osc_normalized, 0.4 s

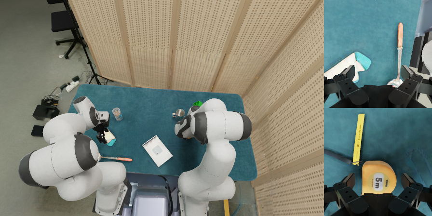R 405 -212 24, -1 0 -100, -88 47 1, 85. L 274 329 146, -18 -26 -95, -95 -20 24, 85. Camera -178 -43 1234, 54 3 -84, 9 -100 2

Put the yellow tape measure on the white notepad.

[0.000, 0.000, 0.000, 0.000, 0.000, 0.000, -0.06, 0.002, -0.006, -0.002, 0.000, 0.000, 0.000, -1.00]
